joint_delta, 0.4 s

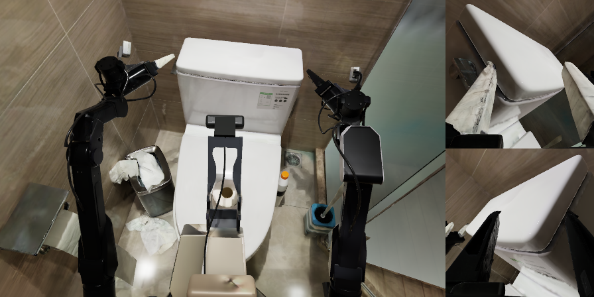R joints -17 71 -62 -74 38 66, 522 -270 286, 85 52 9, 43 -58 -70, 58. L joints -7 84 -98 -37 -46 -41, 570 187 296, 65 -76 10, -60 -42 68, 59. Camera -140 6 864, 55 0 -83, 2 -100 1

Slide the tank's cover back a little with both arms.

R511503495511496490499 L493508485512504506499
